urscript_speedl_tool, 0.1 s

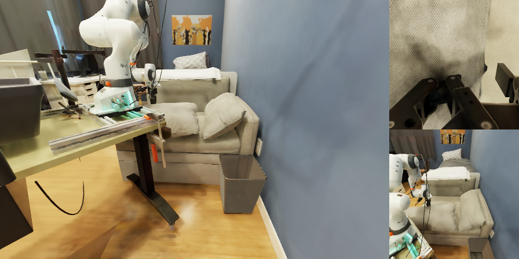R -349 358 1310, 1 100 -1, -4 1 100, 47. Camera 991, 0 40 92, 100 0 0

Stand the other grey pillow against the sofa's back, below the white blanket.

speedl(in_tool([0.000, 0.000, 0.000, 0.00, 0.00, 0.00]), a=5)
rq_move(124)
